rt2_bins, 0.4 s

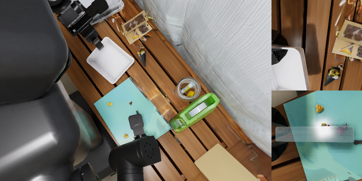R 182 -217 44, 1 -1 -100, 97 -24 1, 30. L 232 250 91, 20 -26 -95, 17 -94 29, 3. Camera 149 -207 1104, 12 20 -97, 87 -49 0

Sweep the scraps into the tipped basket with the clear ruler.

0 122 120 128 126 129 181 255 150 85 141 144 80 115 255
